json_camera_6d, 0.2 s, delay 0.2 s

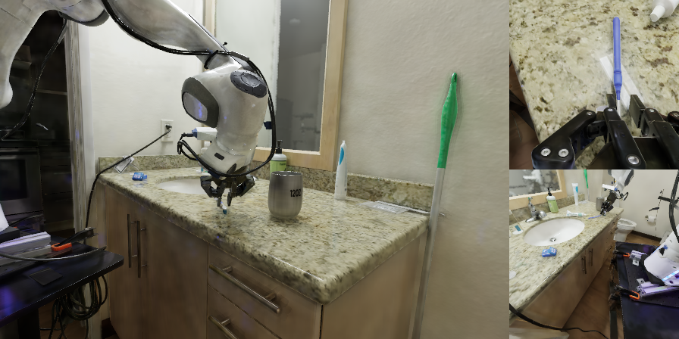R -81 83 705, -20 70 69, 96 0 29, 24. Camera 203, 3 -99 -13
{"arm": {"position": [-0.081, 0.083, 0.705], "rotation": [-0.201, -0.719, 0.665, 0.958, -0.003, 0.287], "gripper": 0.024}}

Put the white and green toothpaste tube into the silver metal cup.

{"arm": {"position": [-0.073, 0.039, 0.720], "rotation": [-0.112, -0.719, 0.685, 0.984, 0.013, 0.175], "gripper": 0.041}}
